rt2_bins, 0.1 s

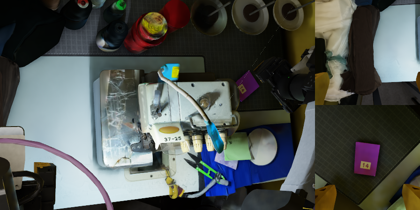R 450 -406 127, 20 -19 -96, -71 -70 -1, 67. L 278 205 301, 46 0 -89, 2 -100 1, 93. Camera 306 215 951, 10 -36 -93, -2 -93 36

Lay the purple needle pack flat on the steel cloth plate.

0 128 129 123 128 129 126 70 128 128 128 128 128 128 0
